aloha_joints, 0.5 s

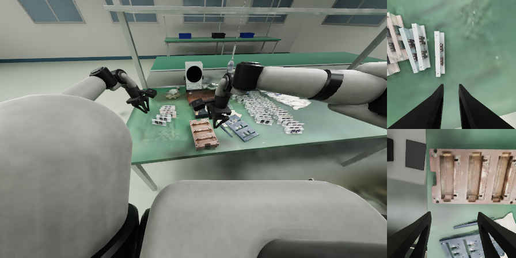R joints -70 45 -63 -127 1 57 -77, 426 -32 147, -2 14 -99, 98 21 1, 59. L joints -41 57 -21 -88 -7 -5 -96, 549 315 119, -5 -26 -97, -97 23 -1, 19. Torso joints 480. Base. Camera 62 59 475, 70 0 -72, 0 -100 0
[-0.717, 1.000, -0.374, -1.541, -0.121, -0.087, -1.677, 0.21, -1.214, 0.786, -1.093, -2.217, 0.019, 1.003, -1.337, 0.65, 0.480, 0.000, 0.000, 0.000]

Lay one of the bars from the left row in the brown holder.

[-0.717, 0.986, -0.373, -1.521, -0.133, -0.091, -1.677, 0.21, -1.214, 0.786, -1.093, -2.217, 0.019, 1.003, -1.337, 0.67, 0.480, 0.008, 0.002, 0.000]
